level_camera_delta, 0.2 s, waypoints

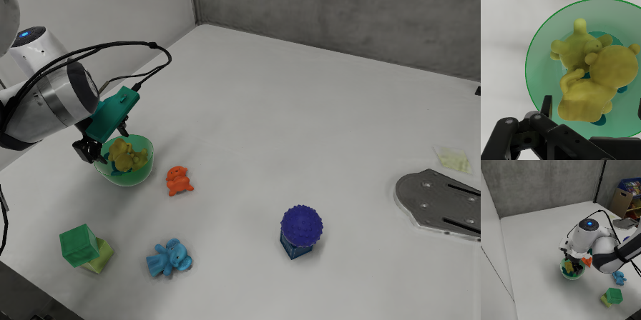R -345 573 583, 8 98 18, -44 20 -88, 87. Camera 670, -3 73 68, 100 4 0

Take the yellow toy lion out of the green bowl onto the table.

R503510505501501498500
